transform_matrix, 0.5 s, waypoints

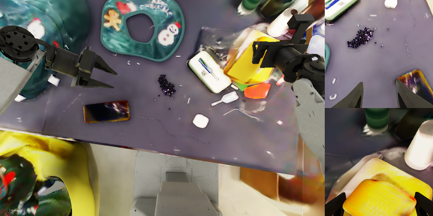R 585 -254 84, 76 4 -64, 4 -100 -1, 79. L 451 226 123, -16 -75 -64, -98 21 0, 40. Camera 313 63 583, 12 3 -99, 2 -100 -3
right matrix: 0.644 0.044 0.764 0.585 0.020 -0.999 0.041 -0.254 0.765 -0.011 -0.644 0.084; gripper: 0.079
left matrix: -0.131 -0.978 -0.163 0.451 -0.631 0.209 -0.747 0.226 0.765 0.005 -0.644 0.123; gripper: 0.040

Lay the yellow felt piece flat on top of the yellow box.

right matrix: 0.643 0.044 0.765 0.604 0.025 -0.999 0.036 -0.263 0.766 -0.004 -0.643 0.067; gripper: 0.070
